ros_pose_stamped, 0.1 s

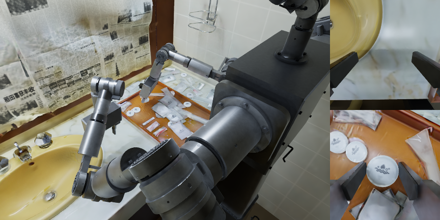R 646 -71 59, 31 15 -94, 42 -91 0, 43. L 512 266 113, 12 -1 -99, 1 -100 1, 77. Camera -133 549 864, 53 -52 -67, -71 -71 0
right_pose: {position: {x: 0.6464, y: -0.0712, z: 0.0589}, orientation: {x: -0.961, y: -0.213, z: -0.170, w: 0.039}}
right_gripper: {position: 0.0430}
left_pose: {position: {x: 0.5117, y: 0.2659, z: 0.1131}, orientation: {x: 0.998, y: 0.003, z: 0.059, w: 0.004}}
left_gripper: {position: 0.0774}

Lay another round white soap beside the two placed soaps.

right_pose: {position: {x: 0.6183, y: -0.0084, z: 0.0537}, orientation: {x: -0.923, y: -0.342, z: -0.163, w: 0.061}}
right_gripper: {position: 0.0317}
left_pose: {position: {x: 0.5118, y: 0.2659, z: 0.1129}, orientation: {x: 0.998, y: 0.003, z: 0.060, w: 0.004}}
left_gripper: {position: 0.0763}
